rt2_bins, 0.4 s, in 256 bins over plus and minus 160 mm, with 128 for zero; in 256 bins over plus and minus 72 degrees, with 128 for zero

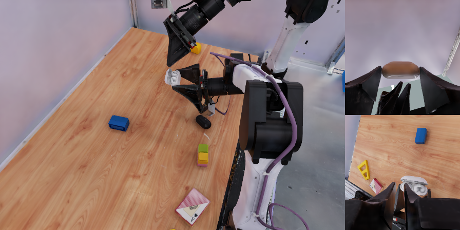R 323 -28 295, 60 51 -61, 30 -86 -42, 17. L 298 -37 212, 94 25 -25, -24 97 4, 68. Camera 128 441 700, 22 -57 -79, -93 -37 0

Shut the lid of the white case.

0 148 115 123 154 173 139 248 128 128 128 128 128 128 111
